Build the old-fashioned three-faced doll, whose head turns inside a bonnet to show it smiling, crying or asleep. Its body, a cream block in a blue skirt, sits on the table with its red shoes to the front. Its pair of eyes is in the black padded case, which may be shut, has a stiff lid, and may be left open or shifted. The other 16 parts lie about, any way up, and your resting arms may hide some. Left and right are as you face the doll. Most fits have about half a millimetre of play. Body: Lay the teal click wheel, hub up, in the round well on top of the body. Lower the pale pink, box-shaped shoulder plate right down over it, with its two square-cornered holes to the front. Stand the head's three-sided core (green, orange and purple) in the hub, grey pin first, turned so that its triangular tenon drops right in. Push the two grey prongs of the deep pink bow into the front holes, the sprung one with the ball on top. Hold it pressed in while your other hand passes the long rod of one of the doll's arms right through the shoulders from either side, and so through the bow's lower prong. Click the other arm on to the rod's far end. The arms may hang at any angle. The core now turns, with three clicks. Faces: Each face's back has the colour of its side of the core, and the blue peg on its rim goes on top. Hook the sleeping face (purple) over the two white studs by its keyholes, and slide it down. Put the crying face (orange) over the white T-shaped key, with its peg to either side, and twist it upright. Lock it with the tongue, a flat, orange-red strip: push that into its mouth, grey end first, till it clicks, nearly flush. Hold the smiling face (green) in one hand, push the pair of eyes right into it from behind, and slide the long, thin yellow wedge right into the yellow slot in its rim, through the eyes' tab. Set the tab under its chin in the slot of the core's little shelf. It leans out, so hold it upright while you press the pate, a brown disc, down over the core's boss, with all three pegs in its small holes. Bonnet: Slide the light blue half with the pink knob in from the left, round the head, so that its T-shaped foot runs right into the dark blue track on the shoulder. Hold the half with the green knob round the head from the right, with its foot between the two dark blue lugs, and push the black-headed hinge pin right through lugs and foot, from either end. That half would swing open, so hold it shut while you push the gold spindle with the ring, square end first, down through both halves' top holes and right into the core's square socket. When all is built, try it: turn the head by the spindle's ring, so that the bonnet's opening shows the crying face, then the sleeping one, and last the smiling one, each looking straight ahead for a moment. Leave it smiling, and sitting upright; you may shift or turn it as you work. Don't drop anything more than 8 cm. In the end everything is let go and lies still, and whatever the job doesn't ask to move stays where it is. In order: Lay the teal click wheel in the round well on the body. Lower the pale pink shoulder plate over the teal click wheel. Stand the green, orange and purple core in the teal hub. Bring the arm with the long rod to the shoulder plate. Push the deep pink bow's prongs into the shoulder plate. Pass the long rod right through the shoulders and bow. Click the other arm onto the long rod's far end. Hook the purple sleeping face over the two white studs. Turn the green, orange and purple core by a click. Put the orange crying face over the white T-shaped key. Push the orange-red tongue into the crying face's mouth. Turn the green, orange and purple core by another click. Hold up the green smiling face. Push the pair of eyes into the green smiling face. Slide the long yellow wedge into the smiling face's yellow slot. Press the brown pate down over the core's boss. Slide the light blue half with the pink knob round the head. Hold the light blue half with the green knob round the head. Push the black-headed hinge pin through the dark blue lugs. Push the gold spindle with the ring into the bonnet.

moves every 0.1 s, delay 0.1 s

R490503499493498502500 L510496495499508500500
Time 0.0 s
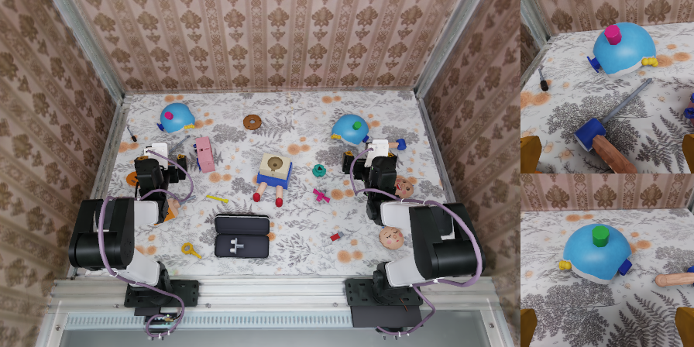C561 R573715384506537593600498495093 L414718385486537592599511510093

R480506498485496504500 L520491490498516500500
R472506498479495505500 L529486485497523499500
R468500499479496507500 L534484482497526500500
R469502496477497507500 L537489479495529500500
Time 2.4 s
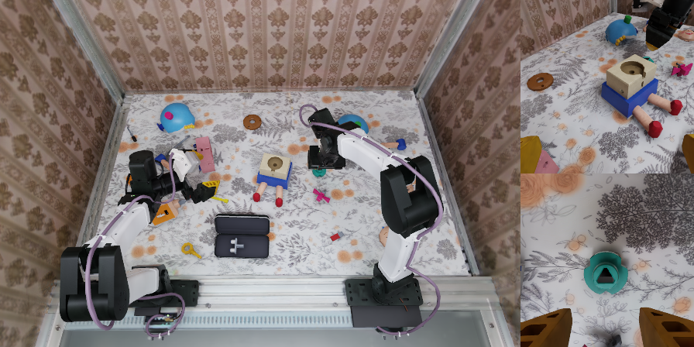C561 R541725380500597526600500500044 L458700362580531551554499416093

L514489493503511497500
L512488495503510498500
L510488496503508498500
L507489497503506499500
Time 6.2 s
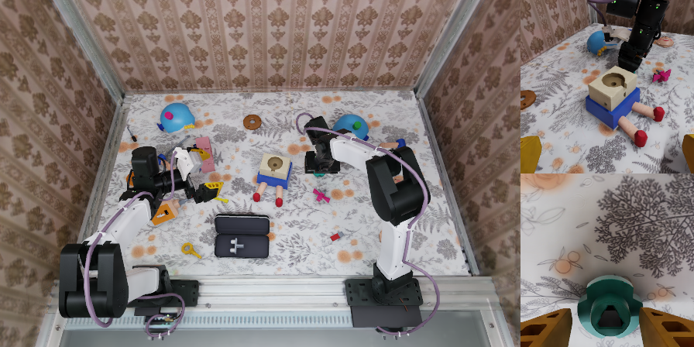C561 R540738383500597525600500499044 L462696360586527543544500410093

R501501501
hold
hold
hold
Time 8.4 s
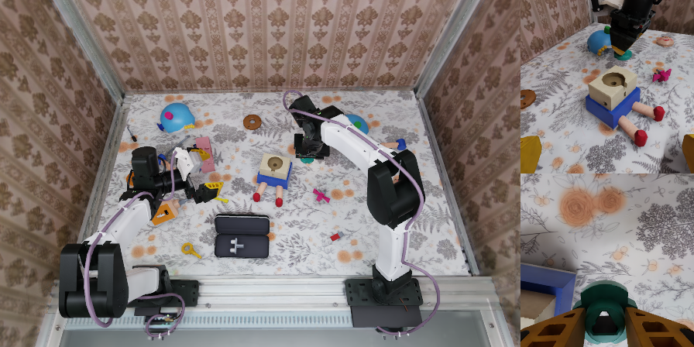C561 R526715384498597526600504493025 L462697360586527543544500410093

R466478483498517496490
R473489484497516494490
R487493488498513494490
R490497492500510495490
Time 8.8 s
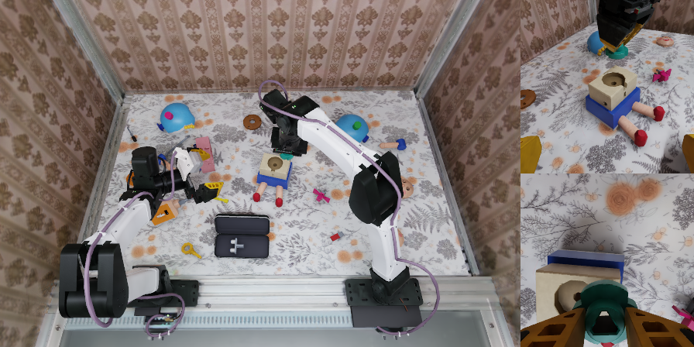C561 R512707381500597525599505484025 L462697360586527543544500410093

R492502494501508496490
R488505497502506496490
R486506497503505497490
R487503498503504497490
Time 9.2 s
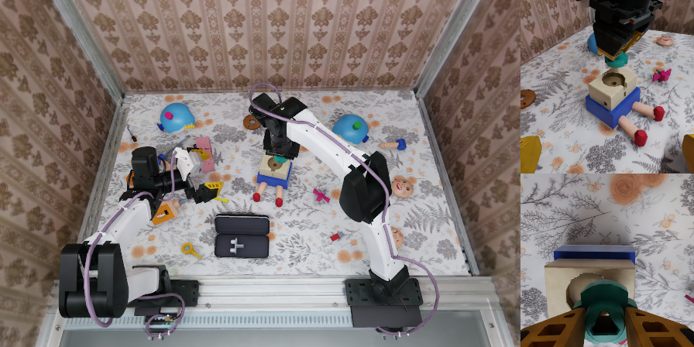C561 R507710379503597522597502477025 L462697360586527543544500410093

R491498500504504498490
R495498502504503498490
R499500501504503498490
R499502501504502498490
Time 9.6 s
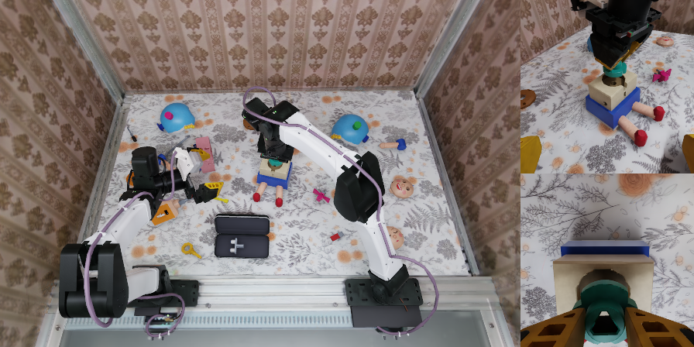C561 R504712379504597522597502476025 L462697360586527543544500410093

R499505501504502497490
R499507501504502497490
R498504502504502498490
R498502503504502498490
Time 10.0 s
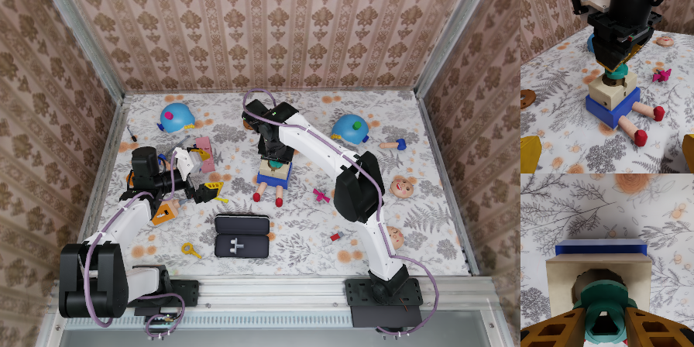C561 R504713378505598521597500475025 L462697360586527543544500410093

R498500503505502499490
R498500503504502498490
R498500503504501498490
R498499503504501498490
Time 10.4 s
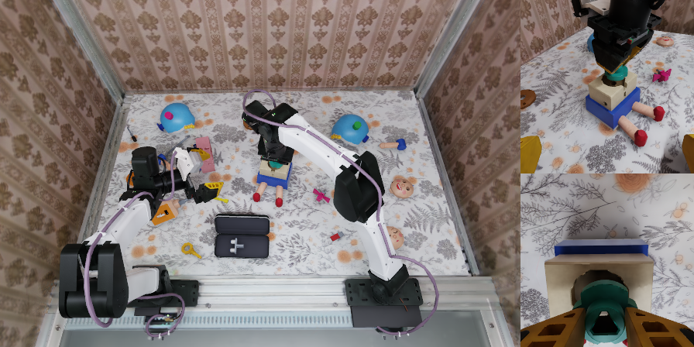C561 R504714378505598521597500475025 L462697360586527543544500410093

R498498502504501499490
R498499502503501500490
hold
hold
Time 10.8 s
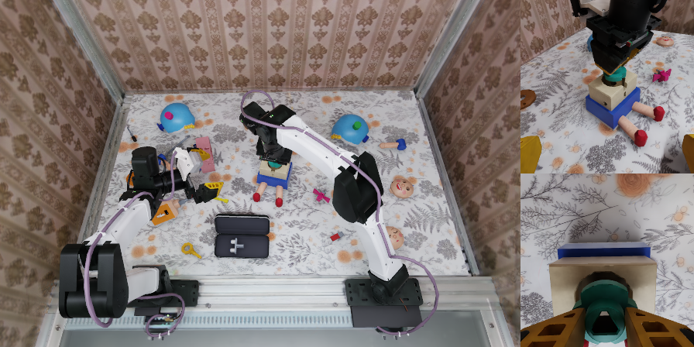C561 R503714379506597524597500474025 L462697360586527543544500410093

R501499500
R501498499
R501498499
R501498499
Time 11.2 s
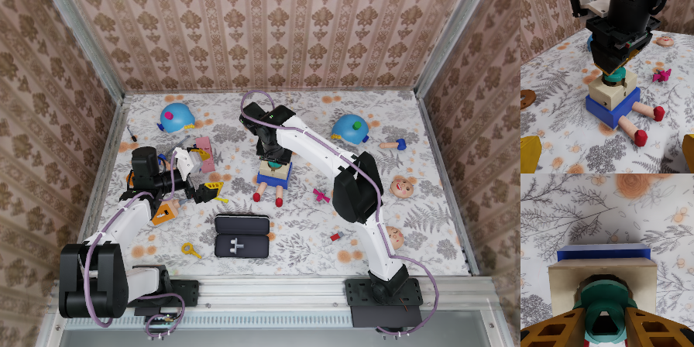C561 R504714379507597525597500474025 L462697360586527543544500410093

R500497500
R500496500
R500496500
R500498501
R499500501
R499502502501500502490
R499504502
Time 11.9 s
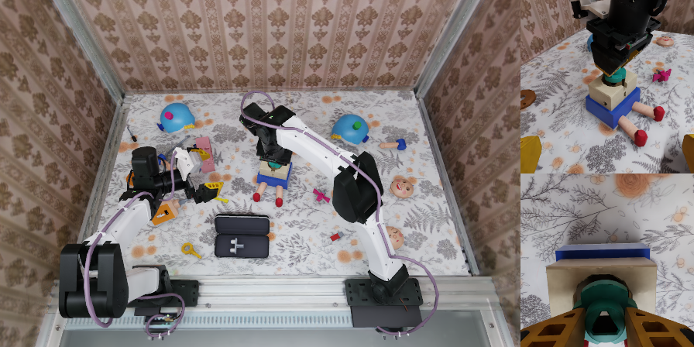C561 R504715379507597524597500474025 L462697360586527543544500410093

R499502501
R498497502
R499497502
R499497502
R499497502
R498497502
R498497502
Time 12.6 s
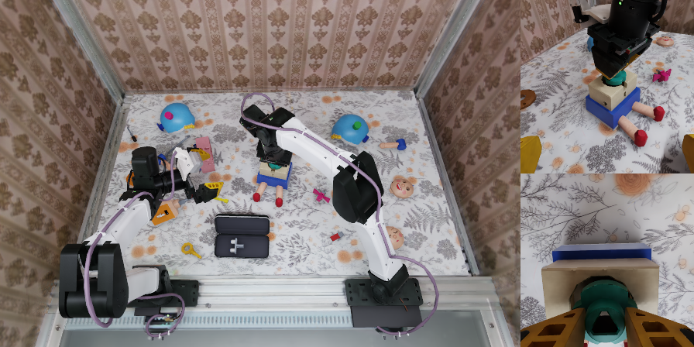C561 R504716379507597524597499474025 L462697360586527543544500410093

R498497501
R500497500
R500496499
R500496498
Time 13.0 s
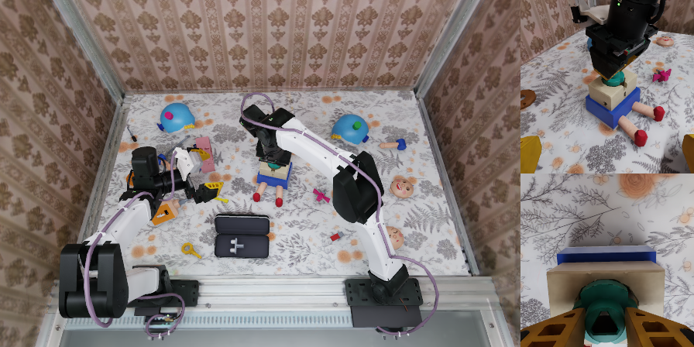C561 R503717379506597525597501474025 L462697360586527543544500410093

R500496498
R500496498
R501497498
R501497498
R501499499
R501502499
